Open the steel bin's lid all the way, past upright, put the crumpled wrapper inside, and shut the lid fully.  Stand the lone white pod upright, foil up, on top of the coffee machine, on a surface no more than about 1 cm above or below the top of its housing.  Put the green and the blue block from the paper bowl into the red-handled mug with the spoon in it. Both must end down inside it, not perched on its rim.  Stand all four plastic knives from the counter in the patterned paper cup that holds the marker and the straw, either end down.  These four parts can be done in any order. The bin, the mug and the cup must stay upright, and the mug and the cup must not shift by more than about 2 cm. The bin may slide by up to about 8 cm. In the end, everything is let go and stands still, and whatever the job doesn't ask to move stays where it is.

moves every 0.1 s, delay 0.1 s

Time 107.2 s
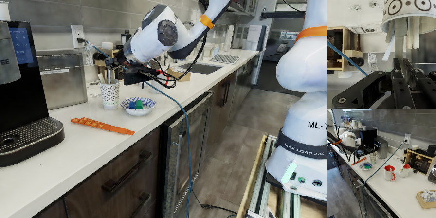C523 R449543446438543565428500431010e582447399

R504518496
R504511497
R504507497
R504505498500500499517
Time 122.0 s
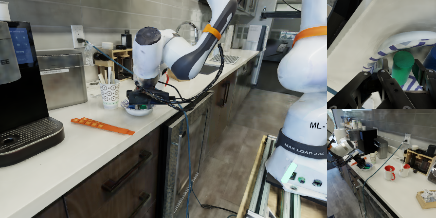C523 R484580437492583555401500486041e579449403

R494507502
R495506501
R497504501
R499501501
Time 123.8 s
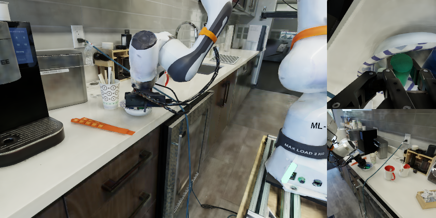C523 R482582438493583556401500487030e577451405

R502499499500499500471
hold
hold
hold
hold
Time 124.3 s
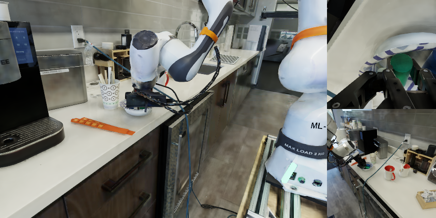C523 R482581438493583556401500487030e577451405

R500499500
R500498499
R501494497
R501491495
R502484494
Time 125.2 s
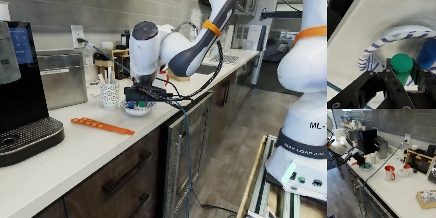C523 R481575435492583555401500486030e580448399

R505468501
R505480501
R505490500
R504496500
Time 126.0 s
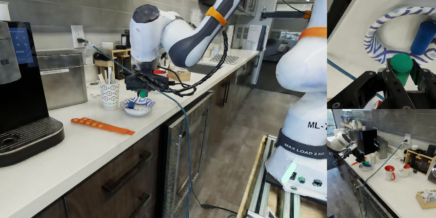C523 R483565436492583556401500486030e583443388

hold
hold
hold
hold
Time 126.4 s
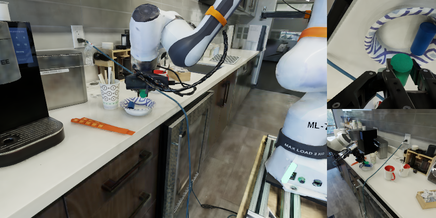C523 R482565435493583556401500486030e584443388

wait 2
R500498504497502501490
R501496508495503502490
R503490518489505504490
R505484527484508505490
R507475536478511507490
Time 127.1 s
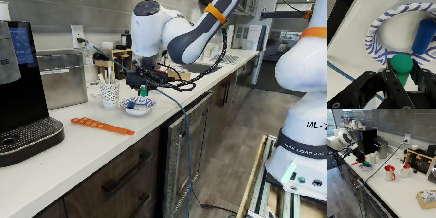C523 R484564438493588546400496492030e585442386

R507469542475512509490
R507464543473513510490
R507463542472514510490
R508463540471514509490
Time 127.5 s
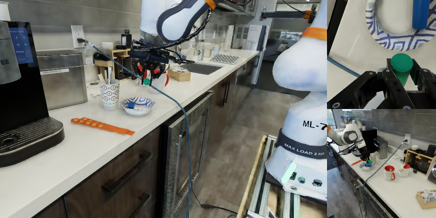C523 R486554452487597522402485509030e587441384

R509465536469513508490
R508467534466513508490
R506469534464513509490
R504474536462513510490
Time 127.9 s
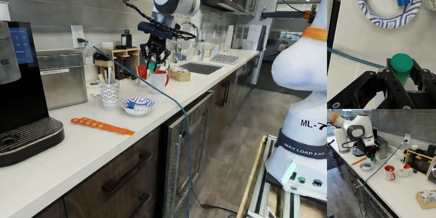C523 R490542464479598500406480528030e590442389

R504477538461513511490
R504484541460513511490
R504489544459513511490
R504499546459514511490e513554593
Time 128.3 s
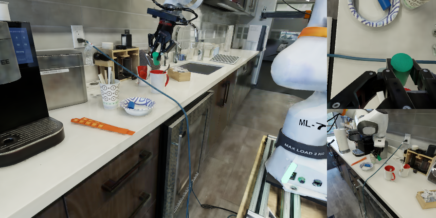C523 R493533477466591474414481547030e595448407

R503508547458514511490e510563591
R503518543461513509490
R500525537464511507490
R497526525470508504490
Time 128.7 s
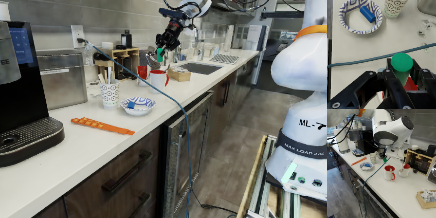C523 R497533492450573454423487563029e599459425

R495524516476506501490
R495519506483503498490
R495515499488501496490
R496512495490500495490
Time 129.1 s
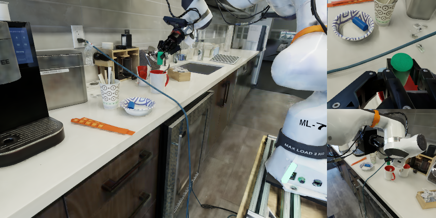C523 R496536497443563447427491568029e601469435

R498511493492500494490
R500513493492500494490
R502515493492499494490
R502515495493499495490
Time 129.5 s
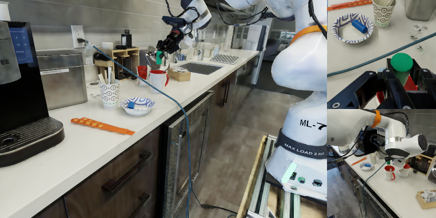C523 R495536496444562445427496568029e599470436

R501512498495500497490
R501508500
R502503501
R502499501
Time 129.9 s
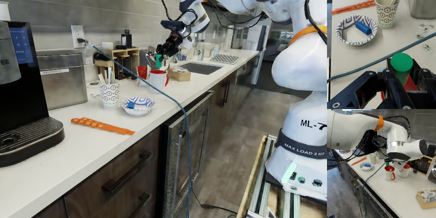C523 R495540496445560442427501569029e598473438

R502498500
R501498499
R501499498
R501499498
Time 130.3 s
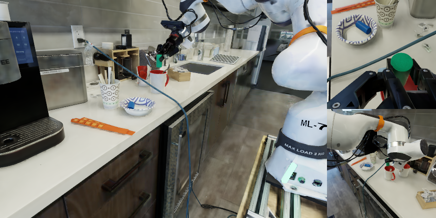C523 R495539496446561442427501569029e598473438

R501499498
R501499498
R501499498
R501499498
R501500498
R502501498
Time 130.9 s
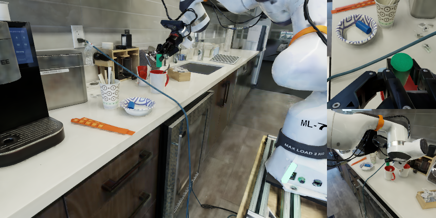C523 R495539496446561442427500568029e598473438

R502502498
R502502499
R502501500
hold
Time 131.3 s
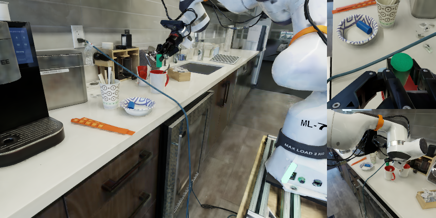C523 R496539496446561442427501568029e598473438

hold
hold
hold
R498500500
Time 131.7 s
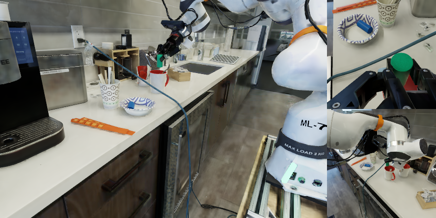C523 R496539496446561442427501568029e599472438

R498500500
hold
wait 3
R499503501
R499506501
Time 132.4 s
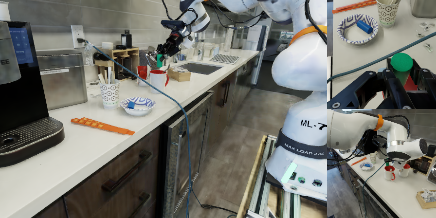C523 R496539496446561442427501569029e599472438

R499515501
R499522501
R500529501
R500534502
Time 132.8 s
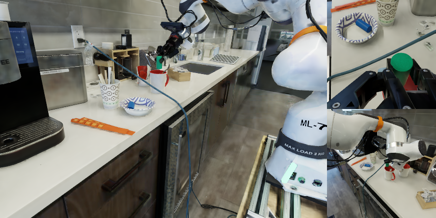C523 R496543495446562443428501569029e599473438

R500533503
R499530504
R499523504
R498517504
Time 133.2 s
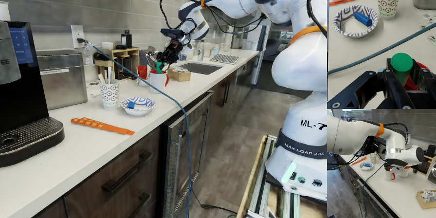C523 R496550495446561443428501569029e599474439

R498511504
R498508504
R498507503501498501514
R498506503501498501508
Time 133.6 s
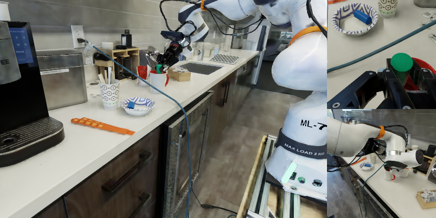C523 R496552495446561442428501569029e599475440

R497506503501499501508
R497504503
R497502503
R498500503
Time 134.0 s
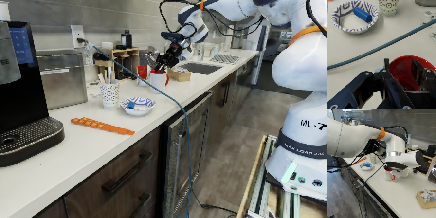C523 R496553495446561442427500568037e599476440

R498499503
R499499502
hold
hold
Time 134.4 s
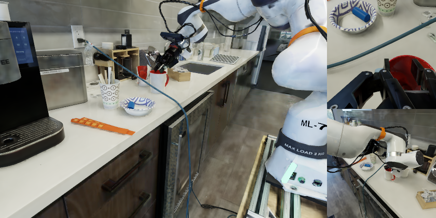C523 R495553496446562443427499568037e598477441

hold
hold
R501499499
R501499499
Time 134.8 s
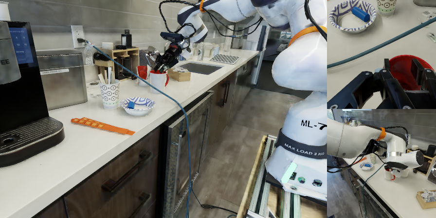C523 R495553496446562443427499569037e598477441

R501499499
R501499499
R501499499
R501499499
R501499499
R501499499
R501499499
R501499499
hold
R501496499
R501492499
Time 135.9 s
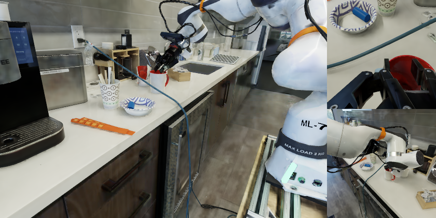C523 R495553496446561443427500568037e598477441

R500483498500500499500
R500475496501499499500
R497473487506498497500
R496473478511496495500
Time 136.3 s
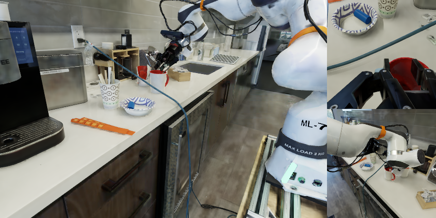C523 R495549496446562442426499567037e598474439

R496484462519493492500
R497496449525491490500
R500508440531489488500
R506516434534488487500
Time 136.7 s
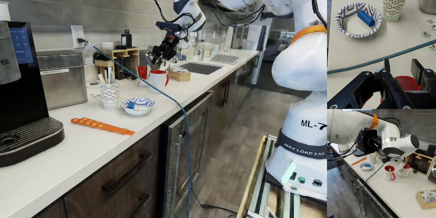C523 R491543486455573449420492560037e596464429

R514520432536488486500
R520522433537488486500
R523523435537488486500
R525523438538488486500
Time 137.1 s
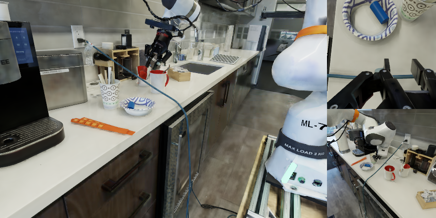C523 R488546469467588466413485547037e593451412

R524524441538488486507
R522525445539488487507
R516528450539488487505
R510530455538489487500
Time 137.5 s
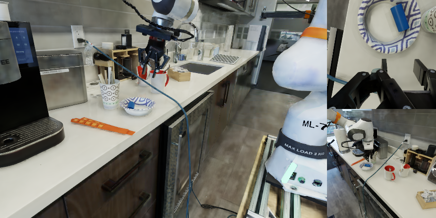C523 R487550450479598493406482528044e588442387

R501533464537490488500e492499461
R501526478527493492500e495500480
R497527485521494494500
R494522491516494497500
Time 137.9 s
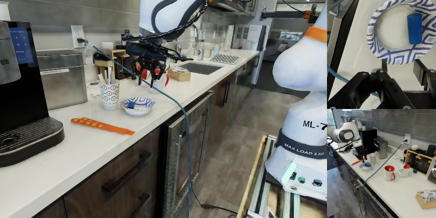C523 R485557438491596525401488512044e586441375

R488524489513494497500
R483526490511494498500
R472532487515492496500
R464534485515491495500
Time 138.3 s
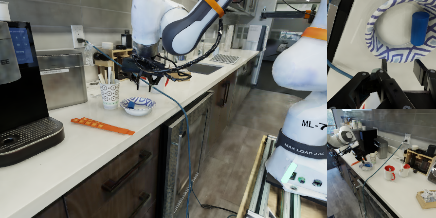C523 R482561438495588548400492503044e584443386

R459539482515490494500
R465537482510492494500
R473532486507493495500
R484522490503495496500
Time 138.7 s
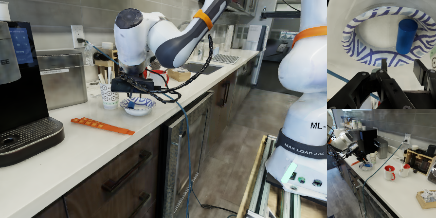C523 R472569435495579561400498494044e576450402

R491515492500497498500
R496509492498497499500
R499507491498497499500
R501507490498497499500
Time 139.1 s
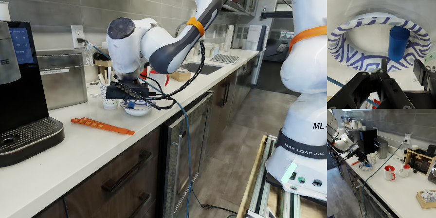C523 R470570436495578562400499494044e572454405

R501507489498497499500
R502507490498497499500
R502506492499497499500
R502505495
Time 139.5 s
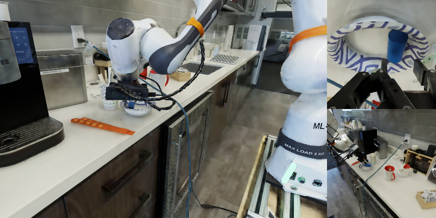C523 R470571434495578562400499493044e572454405

R501502497
hold
hold
hold
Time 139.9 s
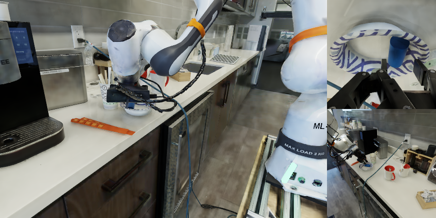C523 R470573433495579561400500492044e572454405

R500499502
R501499502
R501499502
R501499502
R501499502
hold
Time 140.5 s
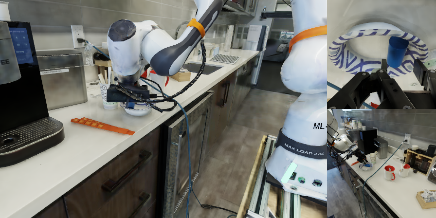C523 R470573433494579561400500491044e572454406

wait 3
R501500500
R502501501
R503505501
R504508502
R503511502
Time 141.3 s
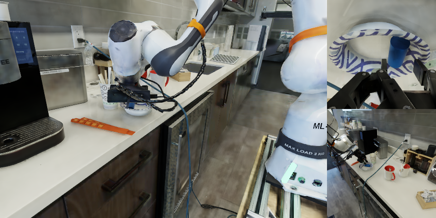C523 R471573433494579561400500490044e572454406

R502514501
R501515499
R501517497
R502517496
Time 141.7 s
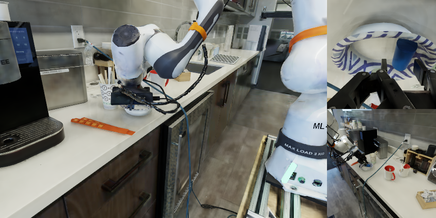C523 R472575435494578562401501489044e572454406

R503517496
R503516496
R503515496
R501513496
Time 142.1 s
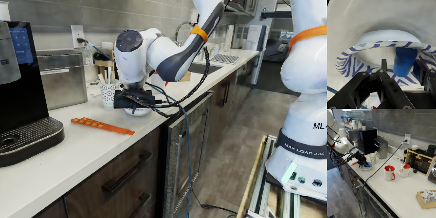C523 R474578435494578562401501489044e572454407

R499512495
R498510495
R497509495
R496508496
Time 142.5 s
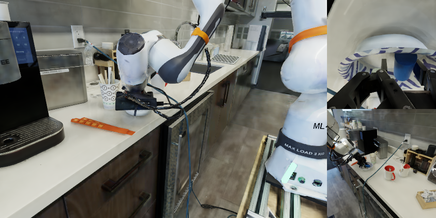C523 R475580435494578562401501489044e572455407

R496507496
R496507496
R496507496
R496505497
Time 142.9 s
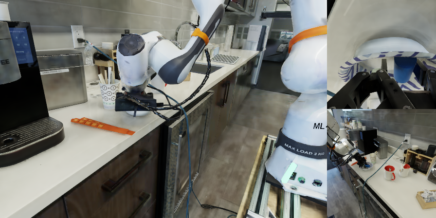C523 R475581434494578562401500490044e572455407

R496502499
R496499501
R497498502
R499498502
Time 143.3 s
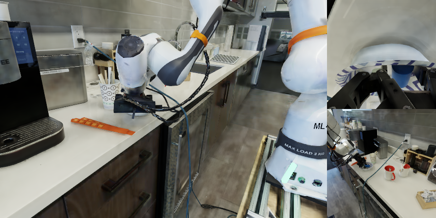C523 R474582434494579561400499491044e571456408

R501499501
R502499501
R502499501
R502499501
R502499501
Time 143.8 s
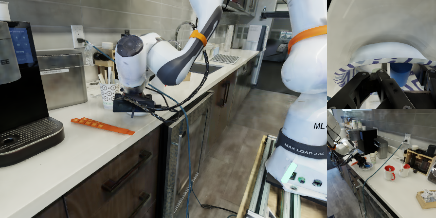C523 R474582434494579561400499491044e571456408

hold
hold
hold
hold
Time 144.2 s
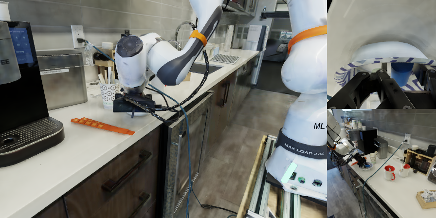C523 R474582434494579561400499491044e571456408

R500499499500499499460
R500499499500499499460
R500499499500499499460
R501500500500499499469
